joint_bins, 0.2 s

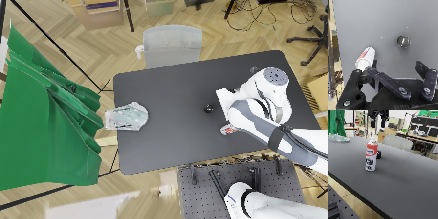R joints -4 -7 9 -146 3 140 85, 447 42 203, 1 1 -100, 99 12 1, 88. Camera 249 389 928, 30 -3 -95, -9 -100 0

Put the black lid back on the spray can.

130 140 129 139 125 129 133 254
